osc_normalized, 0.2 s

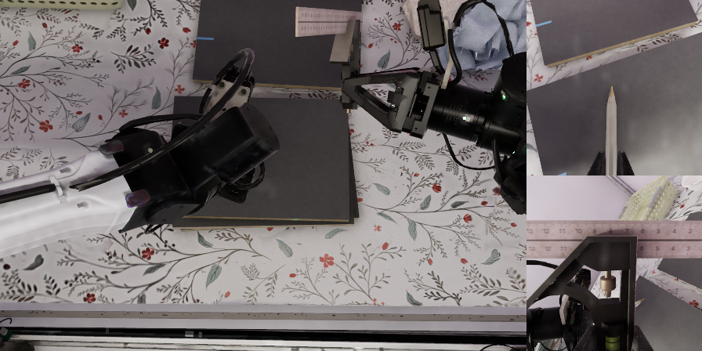R 320 -98 184, 35 93 -13, 50 -30 -81, 27. L 274 56 94, 53 -17 -83, -34 -94 -2, 7. Camera -7 -1 875, 30 1 -95, 1 -100 -1

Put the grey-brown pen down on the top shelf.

[0.060, -0.062, 0.041, 0.165, 0.065, -0.088, 1.00, 0.010, -0.086, -0.021, -0.031, -0.103, 0.152, 1.00]
